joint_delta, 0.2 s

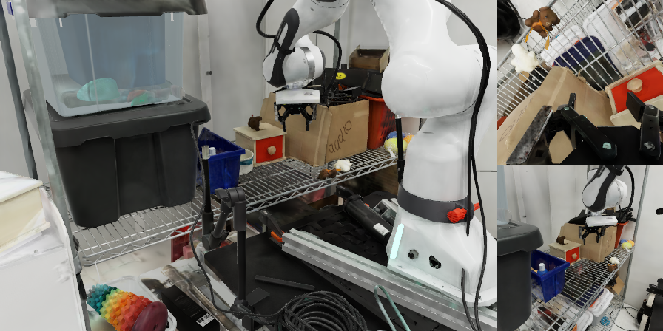R joints -4 42 -14 -97 0 150 23, 696 -221 146, 16 -19 -97, 60 79 -5, 73. Camera -428 650 569, 80 -48 -37, -52 -85 -1

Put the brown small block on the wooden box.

R517474475442514499564499
